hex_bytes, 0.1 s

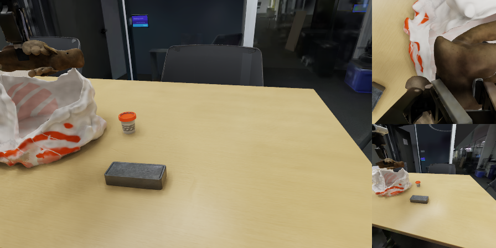R -372 103 579, -1 100 2, -35 -2 94, 43. Camera 352, -1 45 89, 100 2 0

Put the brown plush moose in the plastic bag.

87E8A48177F67FF870F5A
